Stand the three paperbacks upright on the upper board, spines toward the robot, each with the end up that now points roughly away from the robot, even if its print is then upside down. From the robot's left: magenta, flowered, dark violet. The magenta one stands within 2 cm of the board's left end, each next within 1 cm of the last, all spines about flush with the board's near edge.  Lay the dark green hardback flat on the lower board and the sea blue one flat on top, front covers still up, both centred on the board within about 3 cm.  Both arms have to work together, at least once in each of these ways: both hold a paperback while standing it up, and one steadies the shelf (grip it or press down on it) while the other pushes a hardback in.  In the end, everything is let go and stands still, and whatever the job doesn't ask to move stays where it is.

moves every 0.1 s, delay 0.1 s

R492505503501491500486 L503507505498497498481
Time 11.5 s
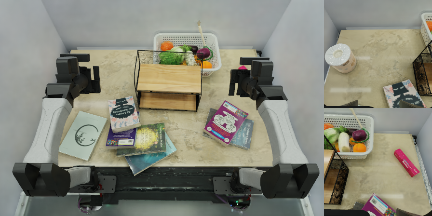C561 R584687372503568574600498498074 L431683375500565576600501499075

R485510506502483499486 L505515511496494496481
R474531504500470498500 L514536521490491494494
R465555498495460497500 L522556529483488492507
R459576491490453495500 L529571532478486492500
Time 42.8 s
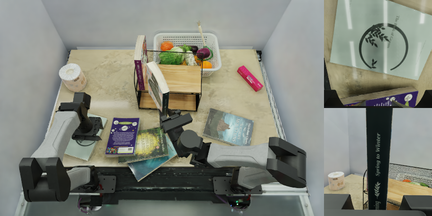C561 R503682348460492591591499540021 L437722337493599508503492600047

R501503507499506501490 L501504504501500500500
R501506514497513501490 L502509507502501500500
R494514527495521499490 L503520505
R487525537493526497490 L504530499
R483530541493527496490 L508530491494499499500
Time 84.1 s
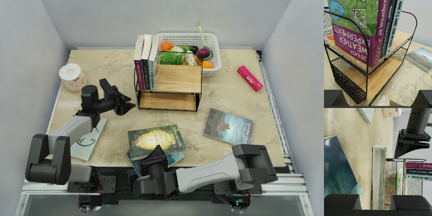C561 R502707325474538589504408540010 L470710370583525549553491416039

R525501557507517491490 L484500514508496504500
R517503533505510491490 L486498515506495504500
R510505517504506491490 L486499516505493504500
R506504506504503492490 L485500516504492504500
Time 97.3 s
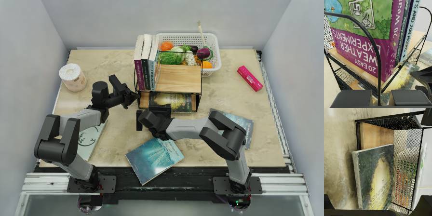C561 R513727373501553585505415553048 L477714382580524555557499418003

R503516501497499496500
R503516501497500496500
R503515500497500496500
R502510501497500497500
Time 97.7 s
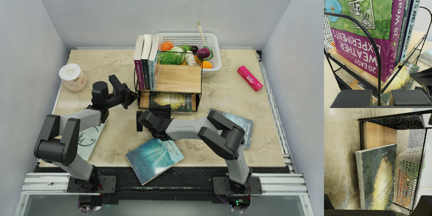C561 R513729373502554584503416554048 L477714382580524555557499418003

R501504501
R499500502
R498498502
R497498501
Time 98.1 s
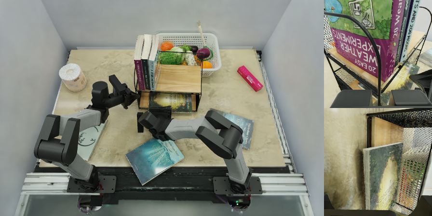C561 R514732373504556583501417556048 L477714382580524555557499418003

R497498501
R497497502
R497497502
R497497502
R497497502
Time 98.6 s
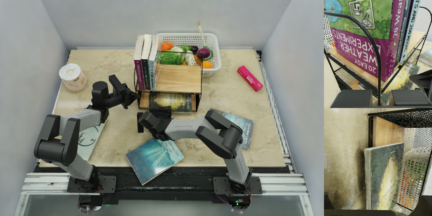C561 R514732373504556583501417556048 L477714382580524555557499418003

R498498501
hold
hold
hold
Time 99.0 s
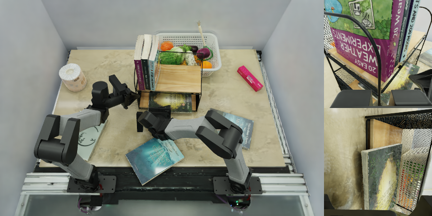C561 R513731373503556583502417556048 L477714382580524555557499418003

R500500501
R500500503
R500500507501499500500
R500500510
R501500512
R501500513
R499499514
